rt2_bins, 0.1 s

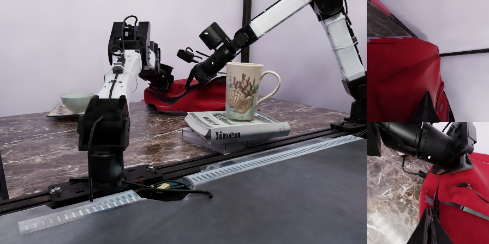R 401 -26 106, 63 42 -65, 59 -80 6, 6. L 567 -47 97, 52 -78 -34, -1 -40 92, 0. Camera -552 563 269, 83 -49 -25, -51 -86 -1

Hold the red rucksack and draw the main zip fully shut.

0 126 124 129 131 126 124 255 128 128 128 128 127 128 255
